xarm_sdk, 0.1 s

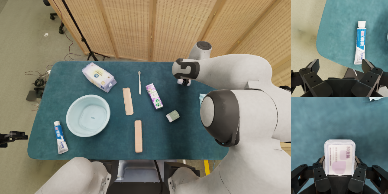R 612 -268 57, 0 0 -100, -98 19 0, 54. L 152 586 204, 0 0 -100, 42 -91 0, 85. Camera 152 -23 857, 37 2 -93, 6 -100 0
right.set_servo_cartesian([612.0, -268.4, 56.9, 179.8, 0.1, -100.8])
right.set_gripper_position(542)
left.set_servo_cartesian([152.4, 586.4, 203.7, -180.0, -0.2, 24.9])
left.set_gripper_position(849)

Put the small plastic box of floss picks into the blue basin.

right.set_servo_cartesian([612.8, -269.2, 58.6, 179.8, 0.0, -100.8])
right.set_gripper_position(139)
